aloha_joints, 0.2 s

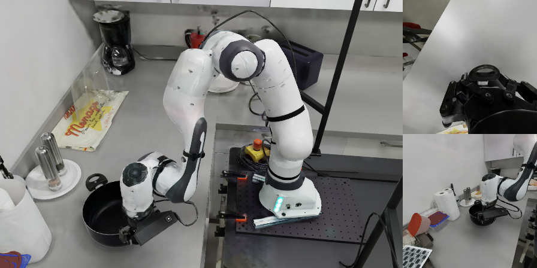R joints -2 26 25 -132 -42 151 105, 466 217 93, 7 -10 -99, 71 71 -2, 88. Camera 202 880 1108, 7 -76 -64, -100 -10 0
[-0.027, 0.449, 0.436, -2.310, -0.735, 2.639, 1.834, 1.00]

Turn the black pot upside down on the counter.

[-0.020, 0.484, 0.417, -2.300, -0.761, 2.681, 1.853, 1.00]
